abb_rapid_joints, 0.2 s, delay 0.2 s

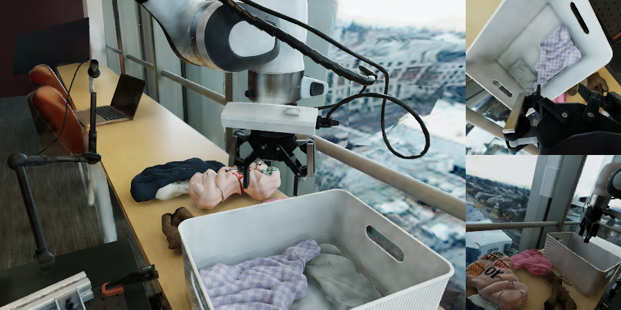R joints 9 12 -3 -121 0 134 -44, 568 61 225, 0 0 -100, -77 64 -1, 87. Camera 295 -420 527, 35 85 -39, 92 -38 0
MoveAbsJ [8.8,11.9,-2.7,-121.2,-0.3,133.6,-43.6], vmax, fine, tool0;
g_MoveTo 86.5;

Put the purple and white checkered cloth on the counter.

MoveAbsJ [7.3,14.3,-2.8,-127.1,0.0,141.9,-45.1], vmax, fine, tool0;
g_MoveTo 86.3;
